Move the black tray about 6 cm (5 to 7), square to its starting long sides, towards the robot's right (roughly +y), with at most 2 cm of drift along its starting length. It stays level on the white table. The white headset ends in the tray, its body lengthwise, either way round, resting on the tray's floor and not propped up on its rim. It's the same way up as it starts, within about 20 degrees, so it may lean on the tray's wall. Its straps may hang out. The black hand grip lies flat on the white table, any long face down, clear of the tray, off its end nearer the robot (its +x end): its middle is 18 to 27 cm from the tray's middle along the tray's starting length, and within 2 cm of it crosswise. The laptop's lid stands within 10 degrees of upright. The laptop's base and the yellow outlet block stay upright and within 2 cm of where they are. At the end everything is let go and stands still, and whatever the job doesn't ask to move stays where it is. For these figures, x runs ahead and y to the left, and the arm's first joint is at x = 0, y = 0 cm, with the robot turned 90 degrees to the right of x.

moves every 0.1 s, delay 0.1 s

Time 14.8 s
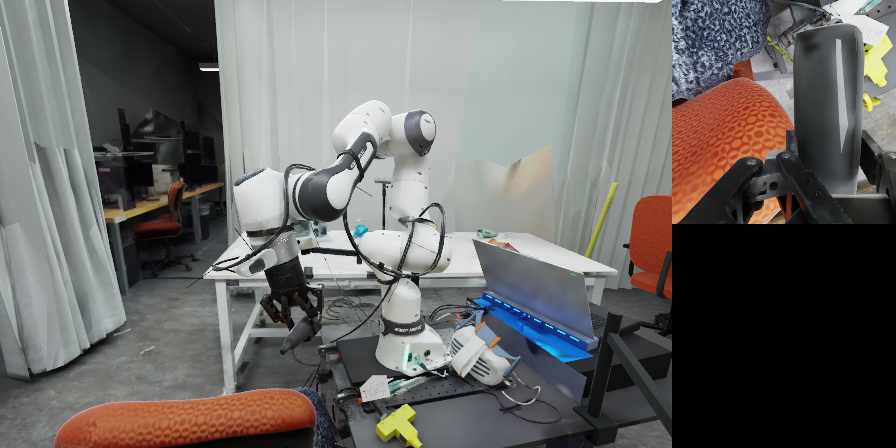C513 R479596410527596502595474482046e544490487

R448476563489526498490e521501503
R455477563489525499490e520501501
R462478561490523500490e518501499
R469479557491521500490e516500497
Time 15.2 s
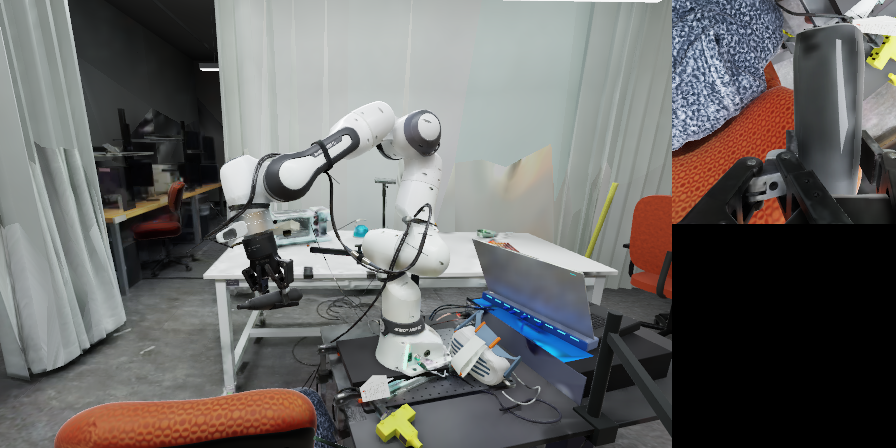C513 R461589435525596484585470457046e551491488

R475481551491518501490e514500497
R480483544492515501490e511500496
R485485536493513501490e508500496
R488488526495510501490e505500497
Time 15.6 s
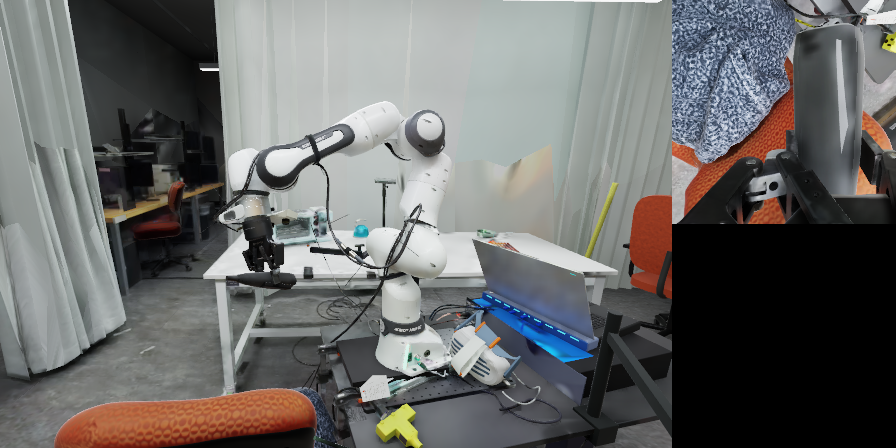C513 R455585452520595474577469444046e556491488

R491490515496507501490e502500498
R494493504496504500490e500500499
R495494498497502500490
R496495496497501500490
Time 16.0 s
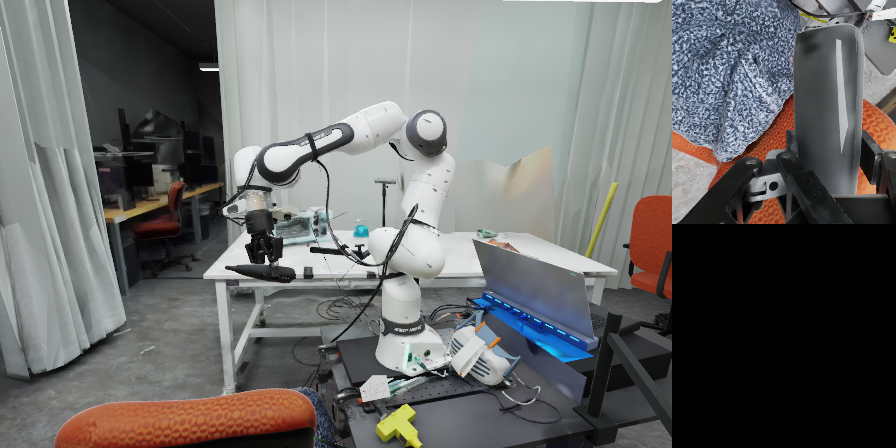C513 R454584457518594472574469441046e558491487

R496495496
R496495496
R496495496
R496496497
R497497498
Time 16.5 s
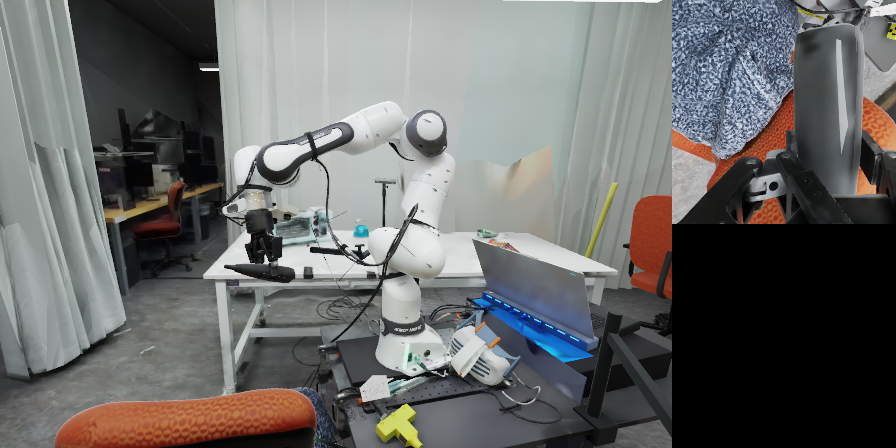C513 R453583456518594471574468441046e558491487

R498499499
hold
hold
hold
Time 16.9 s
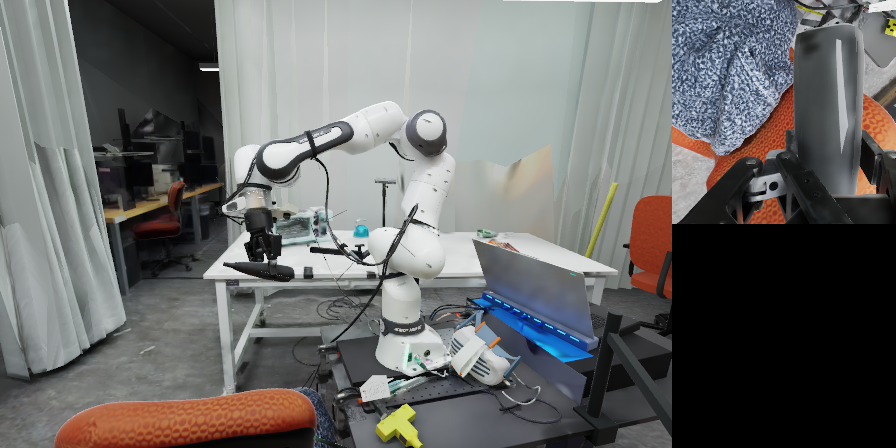C513 R453583456517594469574467441046e558491487

hold
hold
hold
hold
hold
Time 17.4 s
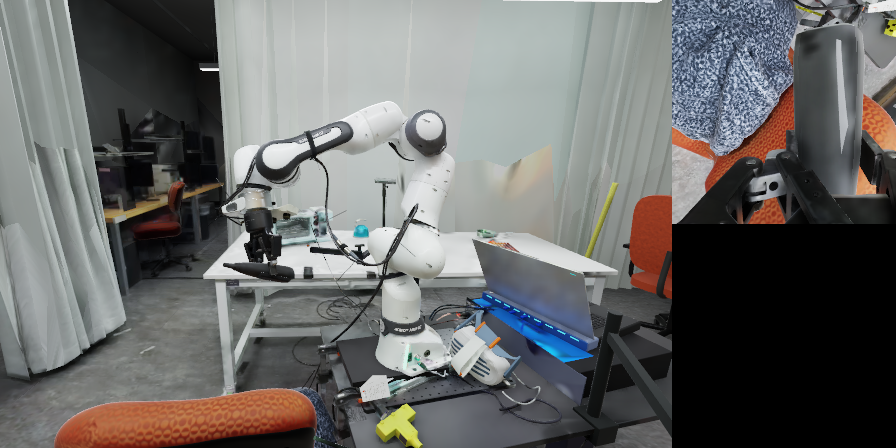C513 R453583456518594470574467441046e557491487

hold
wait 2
R500498507
R500497514501501500490
R502492533502503501490
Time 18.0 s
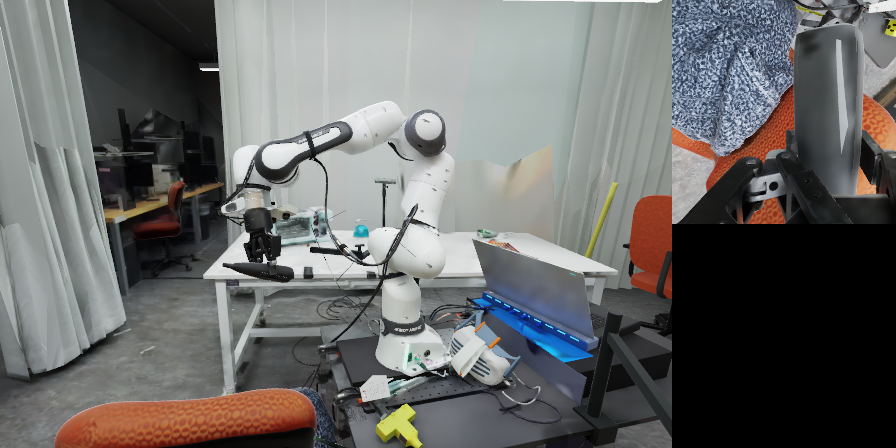C513 R453583456518594469574467441046e557491487

R503488551503504502490
R506484572505505503490
R509480585506506504490
R511477590506506504490
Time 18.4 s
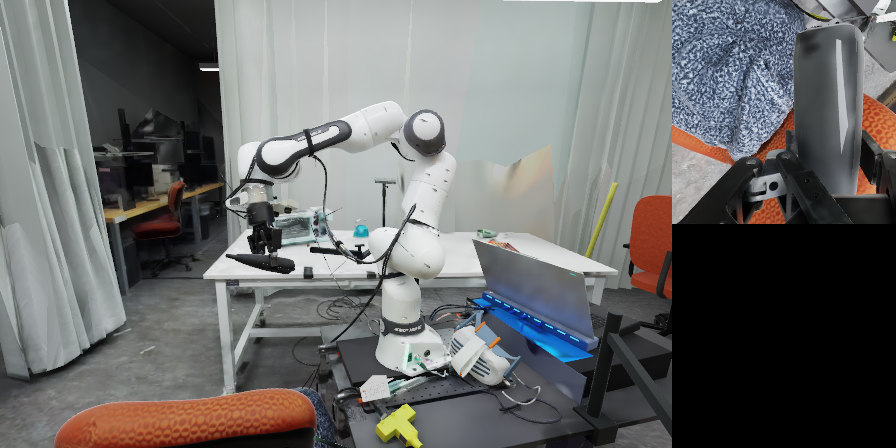C513 R452580470516594470571468437046e559491488

R511476591506506504490
R511476590506506504490
R510477589507506504490
R509477588507506503490
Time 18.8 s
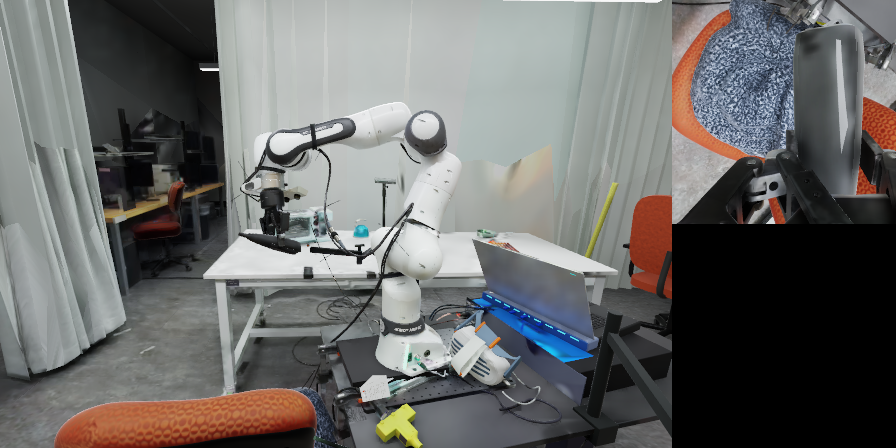C513 R453573497509596472566473430046e563492489

R509478588508506503490
R509479589508506501490
R510481591509506500490
R512484591509506498490
